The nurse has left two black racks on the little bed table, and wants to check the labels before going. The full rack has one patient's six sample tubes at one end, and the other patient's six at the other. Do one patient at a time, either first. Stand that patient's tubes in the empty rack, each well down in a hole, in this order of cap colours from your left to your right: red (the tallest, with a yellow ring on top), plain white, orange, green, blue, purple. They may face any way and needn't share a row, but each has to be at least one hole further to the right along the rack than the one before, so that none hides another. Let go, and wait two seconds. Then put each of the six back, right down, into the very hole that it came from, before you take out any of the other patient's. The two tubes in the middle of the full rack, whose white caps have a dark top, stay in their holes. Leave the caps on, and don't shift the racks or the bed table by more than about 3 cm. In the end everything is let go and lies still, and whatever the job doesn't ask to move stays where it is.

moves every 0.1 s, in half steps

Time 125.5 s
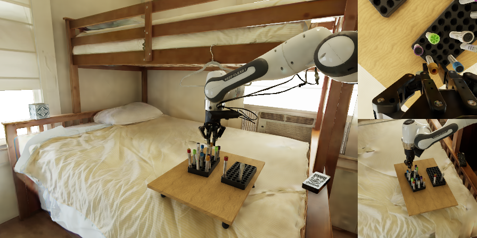C513 R544582475500600500404500473024e611486380

R501496498500500500510
R503476497
R503458497
R503428490
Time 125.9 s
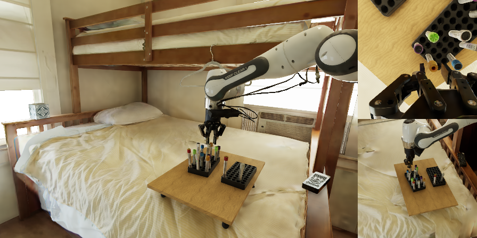C513 R544579476499600501404500473034e612485379

R508406481498496499500
R523414433498482499500
R536430389498468499500
R549464343498446499500
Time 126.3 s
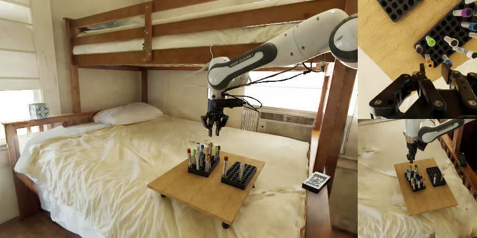C513 R546567469500600503406501465034e615476372

R560488318503430500500
R569506304504416501507
R576512298506410502507
R576514305506410502505
